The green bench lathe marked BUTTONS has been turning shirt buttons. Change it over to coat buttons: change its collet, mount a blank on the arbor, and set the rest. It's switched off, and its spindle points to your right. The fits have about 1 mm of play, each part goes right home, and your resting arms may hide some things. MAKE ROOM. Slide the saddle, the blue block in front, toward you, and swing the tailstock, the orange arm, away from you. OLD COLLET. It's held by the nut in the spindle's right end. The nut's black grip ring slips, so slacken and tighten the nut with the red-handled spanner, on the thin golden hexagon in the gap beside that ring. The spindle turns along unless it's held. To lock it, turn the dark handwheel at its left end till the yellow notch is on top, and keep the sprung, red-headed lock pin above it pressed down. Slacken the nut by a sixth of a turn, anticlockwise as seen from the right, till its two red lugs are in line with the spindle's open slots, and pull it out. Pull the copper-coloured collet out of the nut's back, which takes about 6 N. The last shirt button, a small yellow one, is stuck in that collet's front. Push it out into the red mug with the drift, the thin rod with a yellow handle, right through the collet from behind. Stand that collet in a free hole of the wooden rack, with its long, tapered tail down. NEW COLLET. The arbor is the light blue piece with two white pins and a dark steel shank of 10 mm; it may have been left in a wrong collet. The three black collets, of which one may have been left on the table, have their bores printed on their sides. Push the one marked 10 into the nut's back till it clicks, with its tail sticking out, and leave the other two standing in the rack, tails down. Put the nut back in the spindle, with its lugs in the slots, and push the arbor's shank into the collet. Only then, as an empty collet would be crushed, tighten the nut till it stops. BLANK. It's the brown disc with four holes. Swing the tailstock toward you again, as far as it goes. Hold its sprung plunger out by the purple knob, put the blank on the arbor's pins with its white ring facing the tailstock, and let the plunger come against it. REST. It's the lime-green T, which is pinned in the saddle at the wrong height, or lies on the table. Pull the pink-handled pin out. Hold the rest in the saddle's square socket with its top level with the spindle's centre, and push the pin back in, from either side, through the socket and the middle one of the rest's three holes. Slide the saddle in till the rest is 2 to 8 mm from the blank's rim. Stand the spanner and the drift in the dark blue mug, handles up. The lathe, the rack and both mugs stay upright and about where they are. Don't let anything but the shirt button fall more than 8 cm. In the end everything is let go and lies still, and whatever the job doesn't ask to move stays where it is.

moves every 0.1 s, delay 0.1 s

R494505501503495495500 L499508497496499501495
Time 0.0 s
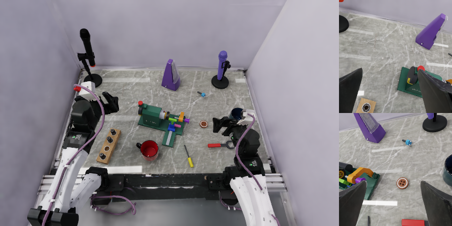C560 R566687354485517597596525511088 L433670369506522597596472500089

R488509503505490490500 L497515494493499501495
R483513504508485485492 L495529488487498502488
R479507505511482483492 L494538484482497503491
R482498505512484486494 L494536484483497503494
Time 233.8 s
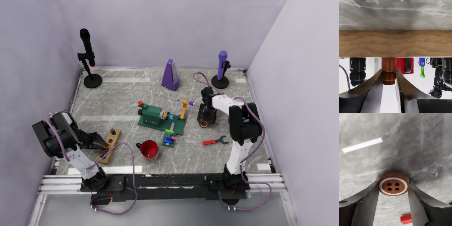C560 R556743375505599514597499476047 L424733330563577485523501597029

R498459500
R491452499504494501490 L496493501
R483450501509487501490 L493487501
R474455497511481501490 L489474503
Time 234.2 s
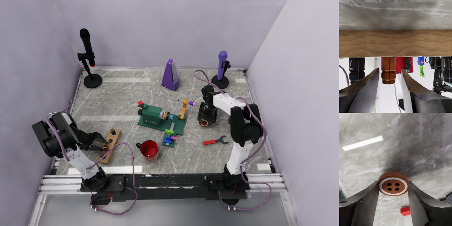C560 R555737374504599515597500477047 L423733330564576486522500598037

R469462494511476500490 L485462505
R469468492511475500490 L493458509507505501500
R471471492511475500490 L504459508512509501500
R472473492512475500490 L518461507517513501500
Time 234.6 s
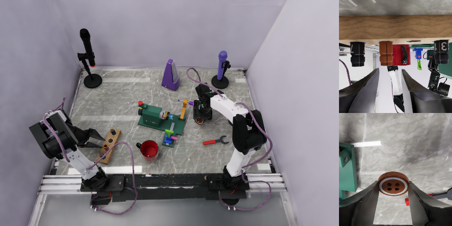C560 R546728373498597525600502498047 L420726333564576488522497598037

R471472495513474500490 L525463509521516500500
R470471496514474501490 L527464513523516500500
R469471497514474501490 L526466515525516499500
R469471496514474501490 L526466516525515499500
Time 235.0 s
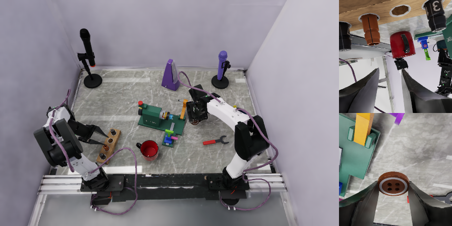C560 R537723370491594532597502523047 L427717334562578493536480591037

R468471496514474501490 L527467517526515499500
R468472496514473502490 L527466517527515499500
R468471496515473502490 L527466518528515499500
R468471496515474502490 L526466519528515499500
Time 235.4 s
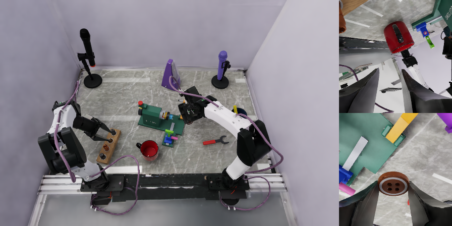C560 R528718368481591538589499546047 L435710337563578500548461579037

R467469496515474502490 L527466521529515499500
R466469496515473503490 L527466522530515499496
R466468496515473503490 L527466523531515499500
R465466497516473504490 L527465523532515498500
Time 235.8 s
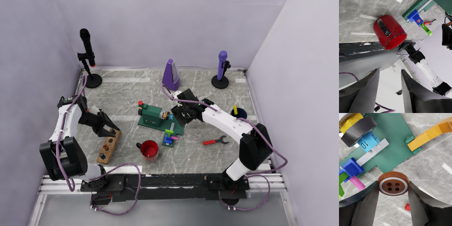C560 R519713365471587541575494566047 L443702340565576506558446561035

R463463498517473504490 L527465524532515498500
R462461499517473505490 L528464524533515498500
R461459499517473506490 L528463524533516498500
R460455500518473507490 L529461524534516498500
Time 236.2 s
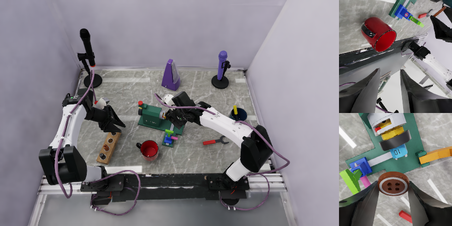C560 R511710362462584539556487582047 L451696343567573512565434539034

R458452500518473508490 L529460524534516497500
R457452499518472508490 L530460524534516497500
R457451499518472508490 L530459524535516497500
R458453498518472508490 L530457524535516497500
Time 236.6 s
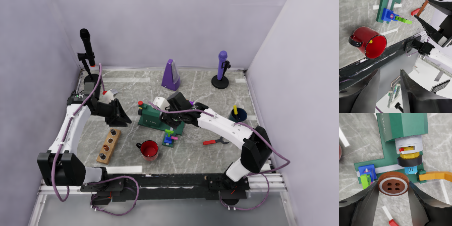C560 R502705360451579536534479592047 L459689347570569517568427513034

R458456497517472507490 L531456523536516496500
R458458496516472506490 L523462520529511496500
R457460496516472506490 L515470516523507496500
R467470498512479505490 L508475513517504497500
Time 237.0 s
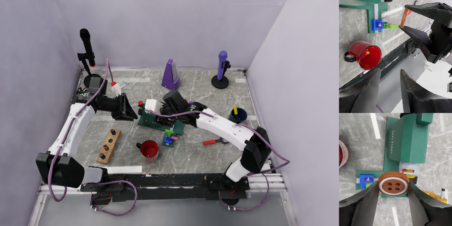C560 R492696358439573532512468594047 L466683351574564521567426489034

R470474497511480504490 L506477510515503497500
R472475497510481504490 L506478509514502497500
R470472497510481505490 L506478509513502497500
R476475496508485504490 L505480508512502497500
